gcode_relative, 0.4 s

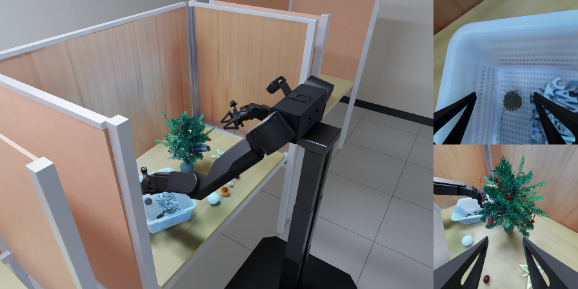R 440 -145 312, 61 69 -39, 75 -66 0, 60. L 606 309 68, 55 -4 -84, -36 -91 -20, 100. Camera -400 1078 1197, 49 -67 -56, -81 -59 0

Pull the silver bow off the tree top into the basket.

T1 G91 G1 X0.0 Y0.0 Z0.0 A0.0 B0.0 C0.0 S60.2
T2 G91 G1 X0.3 Y-0.8 Z0.7 A0.0 B0.0 C0.0 S100.0
